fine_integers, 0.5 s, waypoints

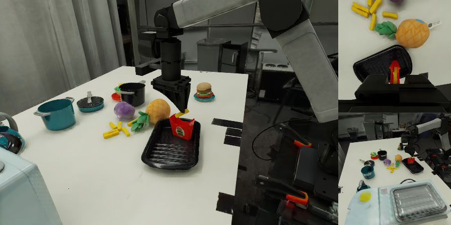R 386 23 108, 3 -1 -100, 3 -100 1, 9. Camera 103 480 380, 53 -71 -47, -81 -58 -4
38585,2320,10838,31344,406,464,886

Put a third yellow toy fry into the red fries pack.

38525,2328,7505,31317,408,-777,0
